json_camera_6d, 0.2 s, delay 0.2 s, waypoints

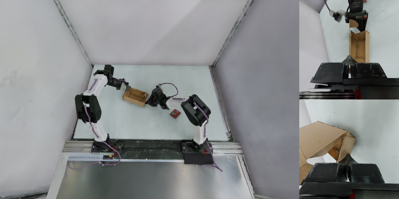R -21 24 1076, -52 -11 85, 76 40 52, 0. L -146 -90 986, 82 23 53, -29 96 5, 1. Camera 985, -1 -50 -87
{"right": {"position": [-0.021, 0.024, 1.076], "rotation": [0.392, -0.911, 0.126, 0.758, 0.397, 0.518], "gripper": 0.000}, "left": {"position": [-0.146, -0.090, 0.986], "rotation": [0.492, 0.192, -0.849, -0.292, 0.955, 0.047], "gripper": 0.001}}

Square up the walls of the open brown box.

{"right": {"position": [-0.020, 0.024, 1.076], "rotation": [0.384, -0.915, 0.126, 0.757, 0.390, 0.524], "gripper": 0.000}, "left": {"position": [-0.141, -0.093, 0.986], "rotation": [0.491, 0.193, -0.849, -0.304, 0.952, 0.041], "gripper": 0.000}}
